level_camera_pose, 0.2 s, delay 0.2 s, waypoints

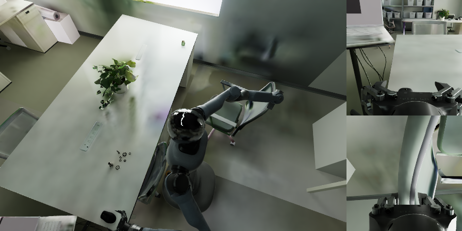R 898 1252 914, 42 77 49, -82 8 57, 39. L -417 1322 -10, -88 34 32, 34 0 94, 101. Camera 1448, 0 86 52, 100 0 0
R725813479542577549418508557039 L396831247412534532534500594101

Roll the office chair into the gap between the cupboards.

R721813491541577549418507557036 L396831247412534533535500594101
